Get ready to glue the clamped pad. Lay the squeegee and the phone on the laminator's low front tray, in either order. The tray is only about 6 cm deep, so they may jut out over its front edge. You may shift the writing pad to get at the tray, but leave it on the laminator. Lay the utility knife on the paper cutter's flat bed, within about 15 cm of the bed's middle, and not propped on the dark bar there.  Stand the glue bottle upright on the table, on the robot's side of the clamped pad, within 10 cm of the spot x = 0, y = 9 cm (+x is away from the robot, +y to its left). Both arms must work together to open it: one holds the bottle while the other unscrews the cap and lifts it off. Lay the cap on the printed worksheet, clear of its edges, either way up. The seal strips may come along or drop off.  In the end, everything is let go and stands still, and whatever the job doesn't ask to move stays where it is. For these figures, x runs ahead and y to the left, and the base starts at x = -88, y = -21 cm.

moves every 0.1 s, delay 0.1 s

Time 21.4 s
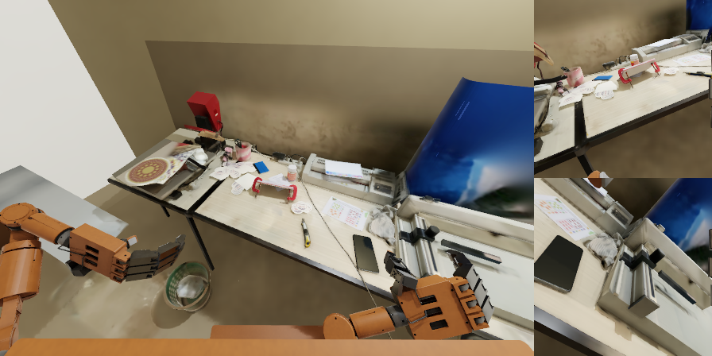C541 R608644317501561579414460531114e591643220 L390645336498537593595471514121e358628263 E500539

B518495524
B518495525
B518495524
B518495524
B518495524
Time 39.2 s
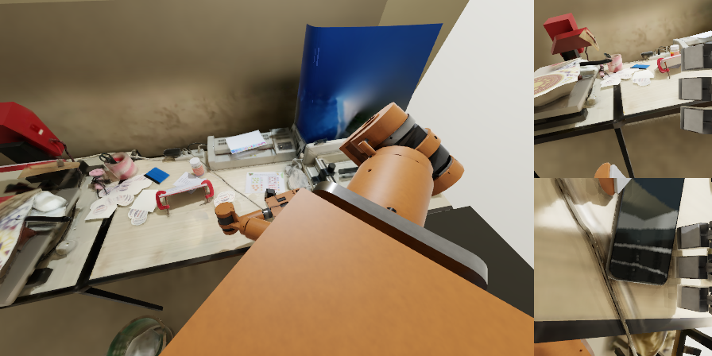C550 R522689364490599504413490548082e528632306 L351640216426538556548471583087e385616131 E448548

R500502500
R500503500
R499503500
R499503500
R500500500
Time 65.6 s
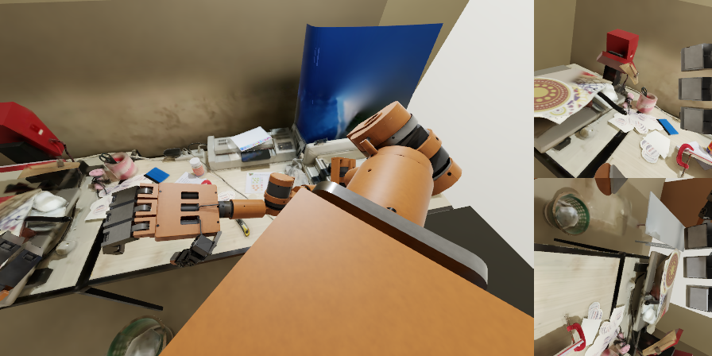C550 R432613295465594496578527443088e567632352 L356604268424560525483445581087e394628165 E448548

L501503503500499499500e501501501
L502510511498496494500e505502504
L503520520496493487500e508504508
L506528529495490482500e512505511
L511533536495488479500e516506512
L516536540495486478500e518506514
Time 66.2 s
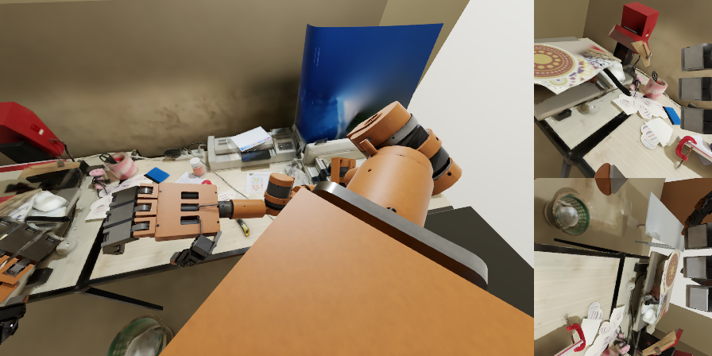C550 R432613295465594496578527443088e567632352 L359616280440579510459458581087e399630169 E448548

L521536542495486478500e519506515
L525533542496486479500e519505515
L527527540498487482500e518504514
L527521535499489485500e517503513
L525515529500491488500e514502511
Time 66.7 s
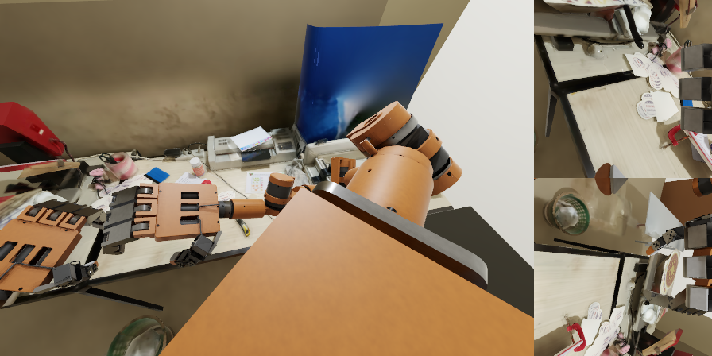C550 R432613295465594496578527443088e567632352 L372632301473596494430484570087e407632175 E448548

L519510522501493492500e511501508
L511505513501496496500e506501505
L504502505e502500503
hold
hold
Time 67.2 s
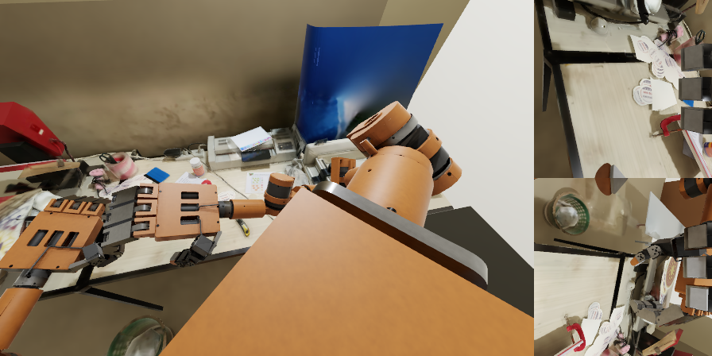C550 R432613295465594496578527443088e567632352 L377635307480598493424489565087e410633178 E448548

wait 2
B505500496
B510500492
B514500488
B518500486
B519500485
B520500484
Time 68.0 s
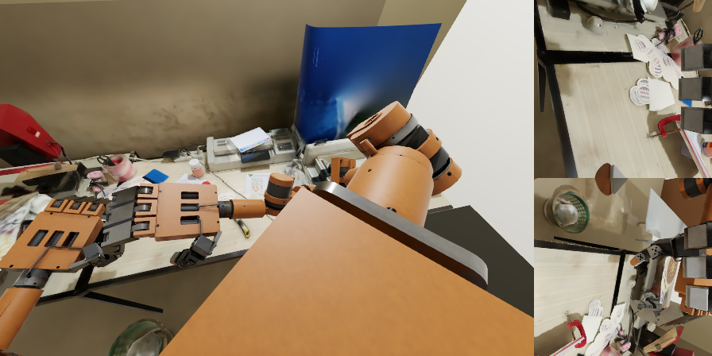C550 R432613296465594497577527443088e567632352 L377635308480598493425489565087e410633179 E448548

B520500483
B520500483
B521500483
B521500483
B521500483
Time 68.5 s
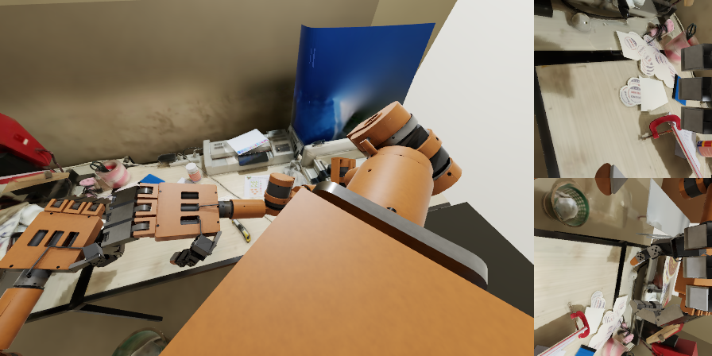C549 R433614294465594496578527443088e567633351 L378636306480598493425489565087e411634177 E448548

B520500483
B520500483
B520500483
B520500482
B520500483
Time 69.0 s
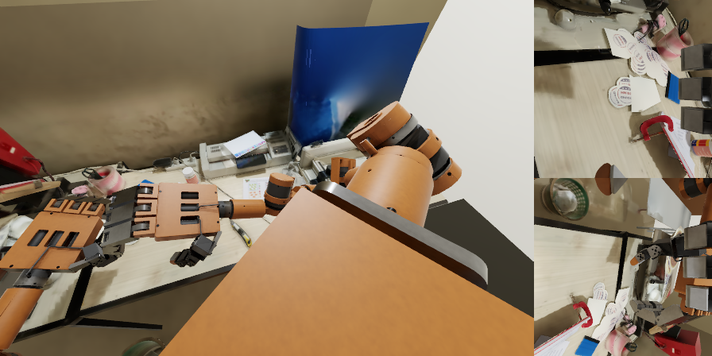C549 R433614291465594497577527442088e568633347 L378636303480598493425489565087e410634174 E448548

B520500482
B520500482
B520500483
B521500483
B521500483
